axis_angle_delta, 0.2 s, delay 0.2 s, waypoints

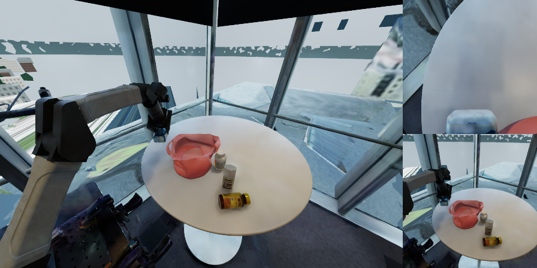R 497 213 142, 40 38 -83, 66 -75 -3, 55. Camera 214 -308 486, 63 56 -54, 66 -75 -1

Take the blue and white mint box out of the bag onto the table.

position: 1.3 4.3 -3.5; rotation: 0.46 -0.65 -0.60 2.7; gripper: 1.4
